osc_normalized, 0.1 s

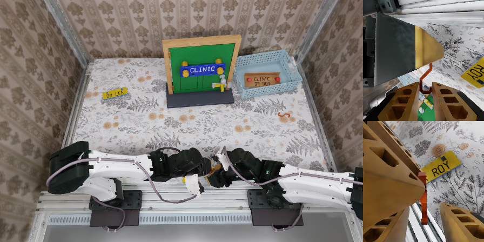R 83 -65 65, 14 75 -65, 73 -52 -44, 41. L 106 -45 106, 29 -66 -69, 14 75 -65, 17. Camera -181 22 950, 49 3 -87, 0 -100 -3

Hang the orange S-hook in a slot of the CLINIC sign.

[0.002, -0.003, -0.010, -0.008, 0.004, -0.004, 0.21, 0.000, 0.000, 0.000, 0.000, 0.000, 0.000, 1.00]
